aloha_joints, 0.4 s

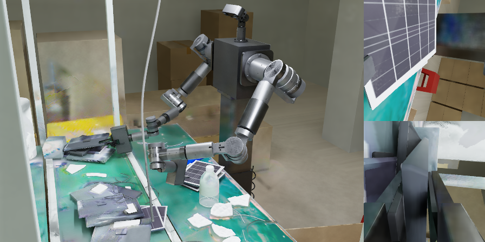R joints 132 -84 -142 -61 -43 59 -4, 678 -293 82, 92 -33 -20, 19 -7 98, 12. L joints -128 -73 142 -59 -101 101 19, 356 219 119, -69 -59 -42, -32 -27 91, 80. Camera 951 1735 944, -32 -88 -34, -94 35 0
[-2.238, -1.274, 2.483, -1.038, -1.769, 1.765, 0.333, 1.00, 2.296, -1.462, -2.475, -1.064, -0.759, 1.030, -0.061, 0.15]

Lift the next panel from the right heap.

[-2.238, -1.274, 2.483, -1.038, -1.769, 1.765, 0.333, 1.00, 2.287, -1.463, -2.518, -1.077, -0.872, 1.061, 0.019, 0.00]
